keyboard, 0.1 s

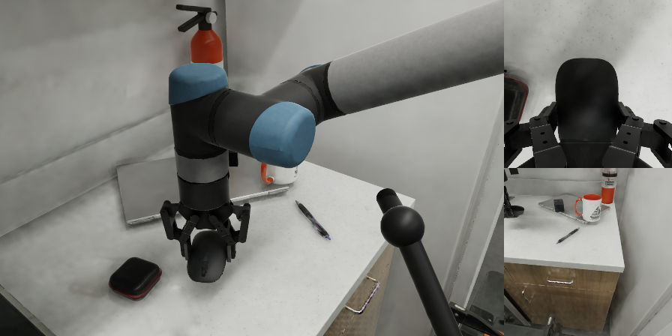R -70 472 525, 0 100 0, 100 0 -6, 58. Camera 549, 0 51 86, 100 0 0

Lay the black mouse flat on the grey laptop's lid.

> r4 w27 x40
